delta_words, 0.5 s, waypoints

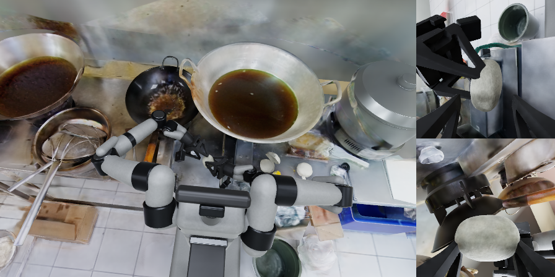R 22 992 467, -78 32 53, -62 -43 -65, 48. L -11 972 484, 64 64 -43, -66 74 11, 52. Camera 1185, 1 86 51, 100 -1 0

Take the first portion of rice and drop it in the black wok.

R right 0 close 2 L right 24 down 25 near 14 tipaway 0 open 1
